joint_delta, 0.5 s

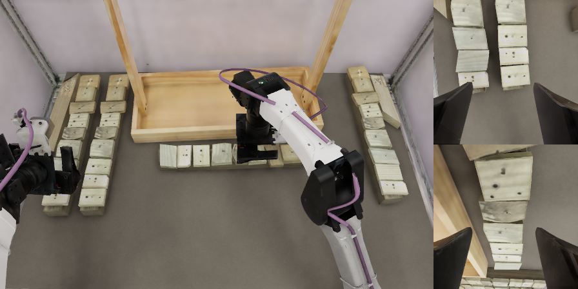R joints 28 141 138 -85 4 117, 433 -54 92, 4 -4 -100, -100 -1 -3, 80. L joints 21 66 55 -35 19 17, 304 373 185, 71 -7 -70, -7 -100 3, 79. Camera -20 6 875, 51 1 -86, 1 -100 -1

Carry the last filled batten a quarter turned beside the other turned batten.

R500497497504502500499 L513465481537475470501
